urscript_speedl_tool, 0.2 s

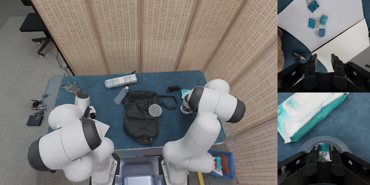R 428 1131 535, 29 92 27, 62 4 -78, 23. L -426 1052 319, -27 90 -33, 54 -14 -83, 34. Camera 1160, 0 86 51, 100 0 0

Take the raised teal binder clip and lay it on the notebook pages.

speedl(in_tool([0.000, -0.001, -0.138, 0.00, -0.01, 0.00]), a=5) # right
rq_move(213) # right
speedl(in_tool([0.122, 0.032, -0.073, -0.01, 0.42, 0.17]), a=5) # left
rq_move(154) # left
